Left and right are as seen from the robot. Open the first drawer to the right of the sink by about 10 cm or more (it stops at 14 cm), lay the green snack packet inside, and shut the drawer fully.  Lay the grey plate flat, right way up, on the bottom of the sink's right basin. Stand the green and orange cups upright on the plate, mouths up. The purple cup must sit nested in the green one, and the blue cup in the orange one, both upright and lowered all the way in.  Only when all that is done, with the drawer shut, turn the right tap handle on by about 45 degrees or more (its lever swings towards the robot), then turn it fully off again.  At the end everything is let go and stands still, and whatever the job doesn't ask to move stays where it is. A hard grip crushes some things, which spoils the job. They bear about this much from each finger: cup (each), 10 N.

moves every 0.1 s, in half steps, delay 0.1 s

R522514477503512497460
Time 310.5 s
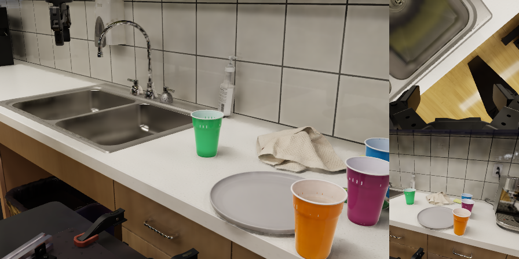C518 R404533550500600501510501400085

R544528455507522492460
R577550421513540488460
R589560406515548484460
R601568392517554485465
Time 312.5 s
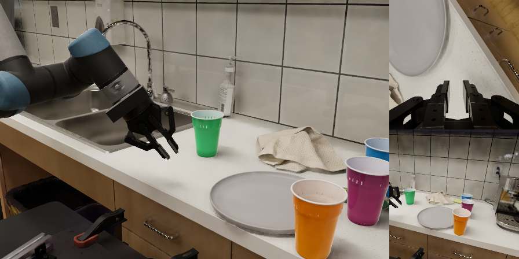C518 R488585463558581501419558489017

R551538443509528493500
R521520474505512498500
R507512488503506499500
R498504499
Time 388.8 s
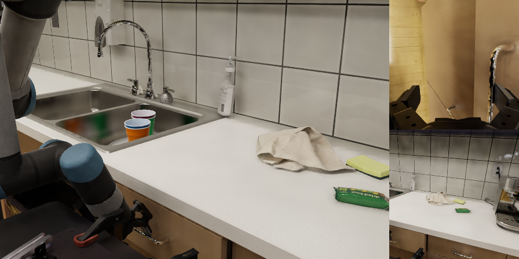C518 R464643458529591529564459565085

R505484504505500493500
R513484511508500490485
R515484512508500490485
R514486514507500494472
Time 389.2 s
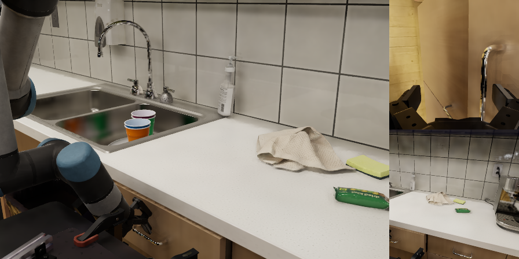C518 R465641459531589532563455564077

R515484512505500493485
R515484512504500495471
R516484513503500497484
R512488509501500498470
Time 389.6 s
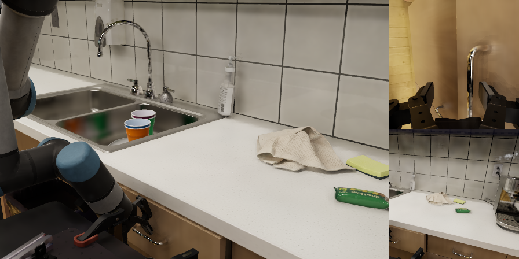C518 R467639462534587535561451562047

R507492503498500499484
R500496496498500499486
R495496491497500501500
R490494487497500503500
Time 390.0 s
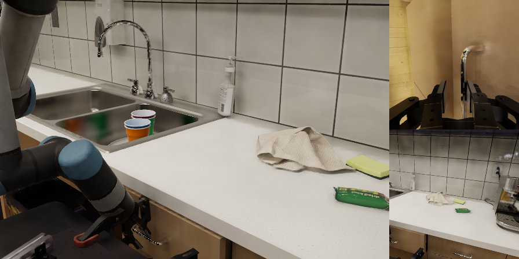C518 R468639462534587535561451562024

R487494484494500504500
R484494481494500504500
R482492480494500504500
R481492477493500506500
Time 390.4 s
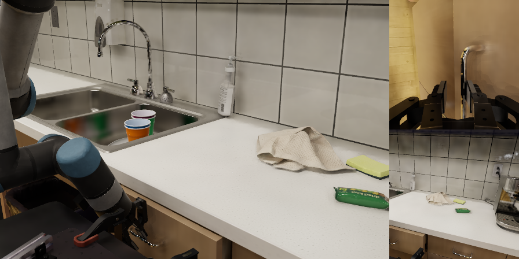C518 R465638460532589533562454563024

R481492477493500506500
R484494481493500506500
R485492483494500504500
R488480487493500506500
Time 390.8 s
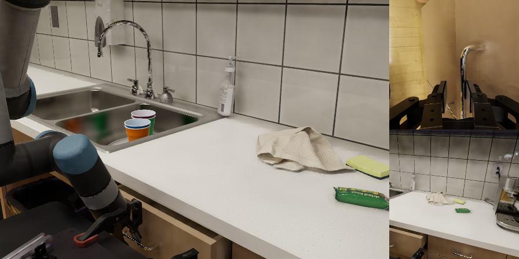C518 R462638457529591530564458565024

R490466487493500508500
R494450493490500509500
R499444497490500509500
R502436501490500509500
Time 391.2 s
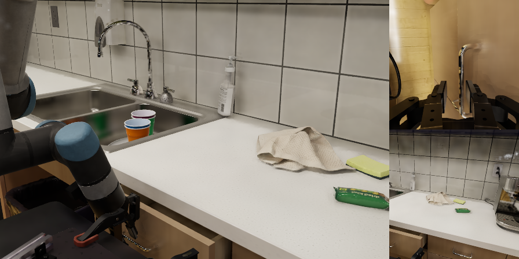C518 R461632455525593526566464567024

R502434501490500509500
R507428505497500501514
R510424506502500494514
R520436514515500484513
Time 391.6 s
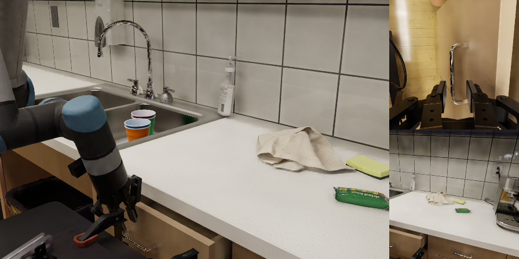C518 R461621456521595522567469568031

R526452521519500480500
R530480527525500475500
R529494529523500475500
R519502518516500483500
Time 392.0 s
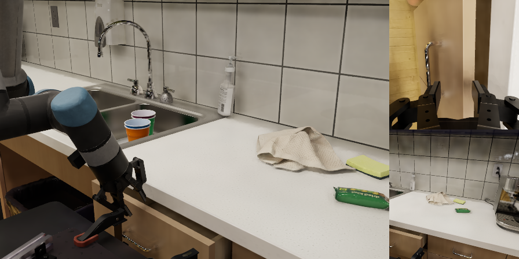C518 R465614460533588533562453563038

R507500509507500492500
hold
hold
hold
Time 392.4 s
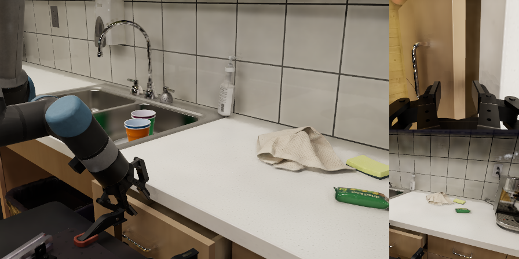C518 R467614461537585538559447560038

hold
R503508503
R508516507
R511524511
R511524511
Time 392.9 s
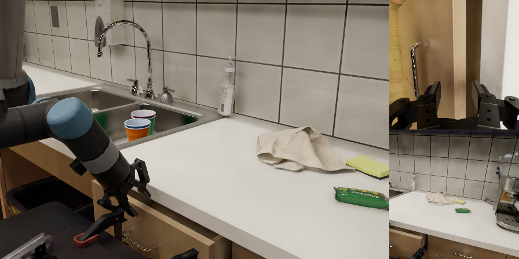C518 R468616462537585538559447560038

R509524510
R507524509
R501516503
R497508497
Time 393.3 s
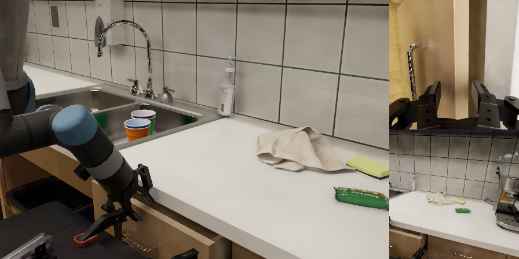C518 R469619463537585538559447560038

R493500491497500503500
R491498490493500506500
R486496486489500511500
R485494483486500514500
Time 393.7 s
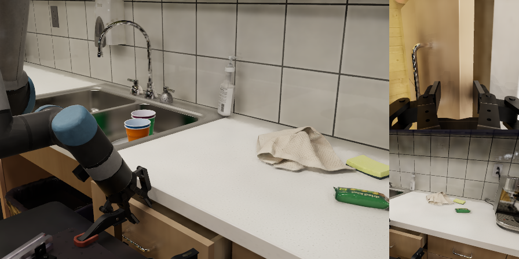C518 R468620462535586536561450562038

R480492479482500519500
R477492476476500523500
R474490473473500526500
R473490470470500527500
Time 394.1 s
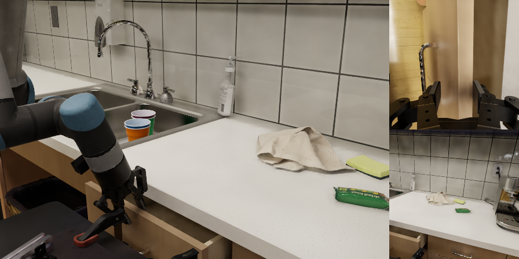C518 R464619458525594525566465567038

R473490470474500526500
R473492470476500523500
R478494474483500517500
R481494477484498513500
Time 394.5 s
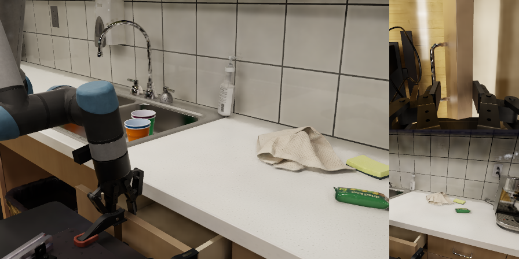C518 R459618453510599510570486570038

R487496484490498509500
R490496487493500506500
R497496492
R498496495
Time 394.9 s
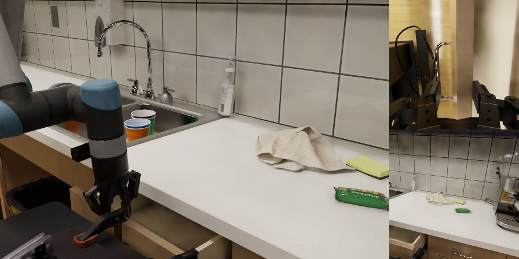C518 R456618450504600504570494571038

R499498497
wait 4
R504480501
R509460506
R516418513
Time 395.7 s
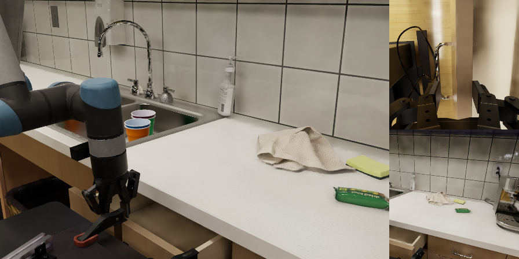C518 R456616450504600504570494571038

R524392516
R546370529
R564370538
R587386541498498499500
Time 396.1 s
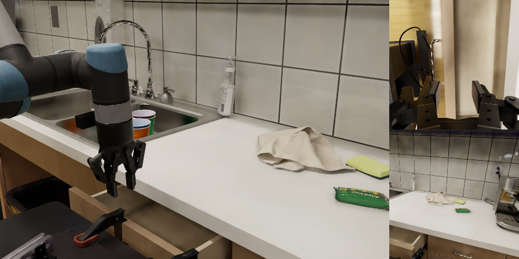C518 R461597454504600504570495571038

R594404533497496497500
R617440521494494493540
R630466513492492493540
R649496505490490492540
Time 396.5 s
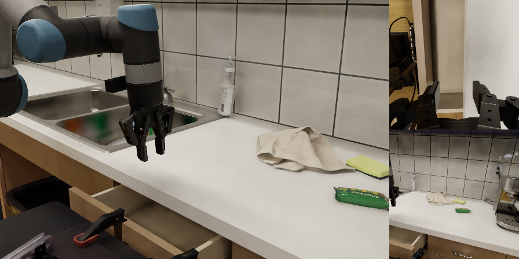C518 R479581459506600502568495573046

R654506503490488492533
R657514500489488489521
R657514500489490489509
R658516498489490489500
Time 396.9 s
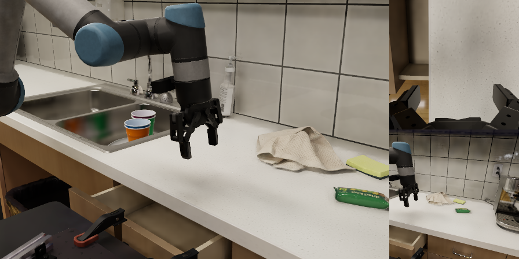C518 R506581458512599495563496577085

R657516500491490490500
R657518500491488490500
R656516502489488489500
R657518500488488491500
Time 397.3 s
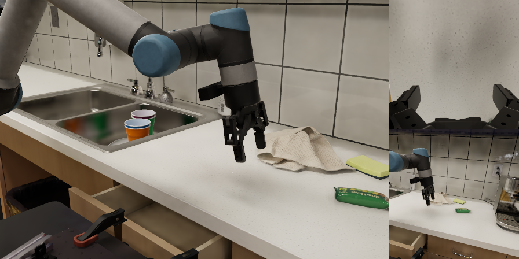C518 R534583457520598490558497581085

R656518502488490491500
R650520502490490492500
R645520504491490490500
R609518502494490493500
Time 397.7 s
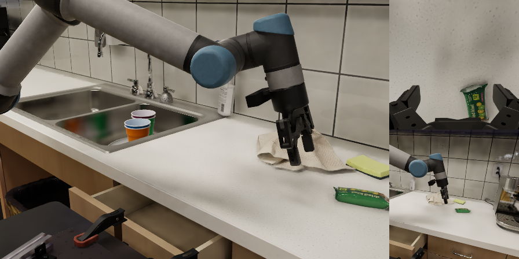C518 R561584456527595485553499585085

R580516504495494496500
R535514505
R517512507
R499512508
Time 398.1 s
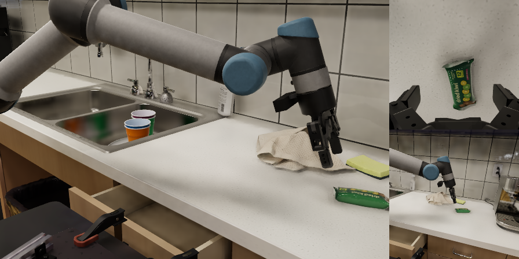C518 R575585456530594483550500587085

R500508506
R500508506
R500506504
R500504504
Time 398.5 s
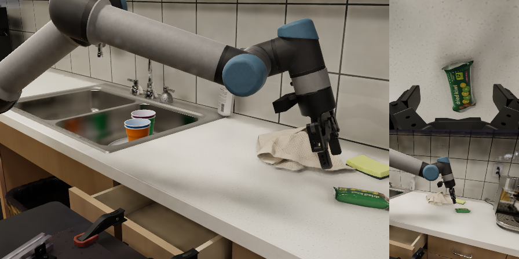C518 R574586456530594483550500587085

R501504503
hold
hold
hold
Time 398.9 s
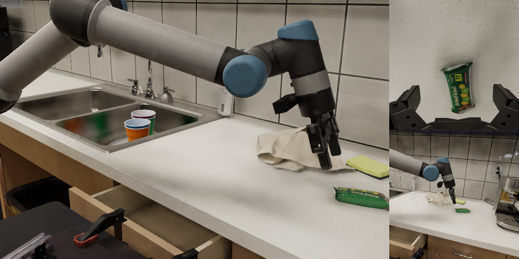C518 R575587457530594483550500587085

hold
R516526493500488500500
R530552488500476500500
R538568485500476500500
R534564485500486500500
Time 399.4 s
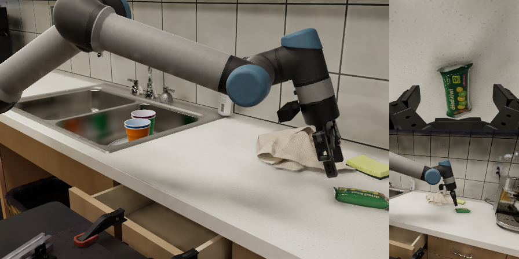C518 R578592456531594486542500591085

R527554487
R522550487
R513530490
R506514491
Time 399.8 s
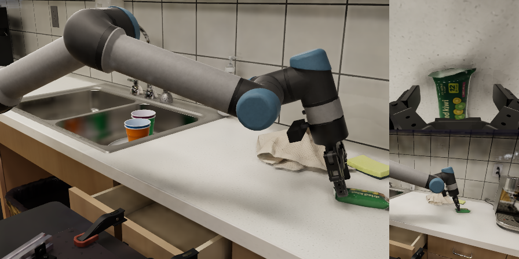C518 R583602455531594487538500592085

R500500494500500500460
R500498494500500500460
R500498496500500500460
R500500496500500500460
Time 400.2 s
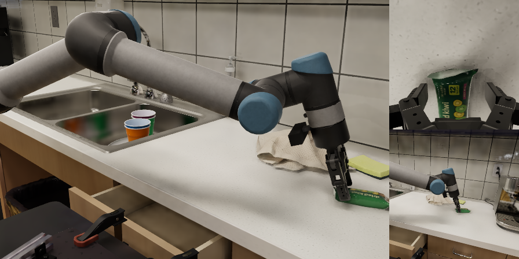C518 R583603454531594487538500592060

R499500497500500500460
R499500497500500500460
R500500500500500500460
R500500500500500500460
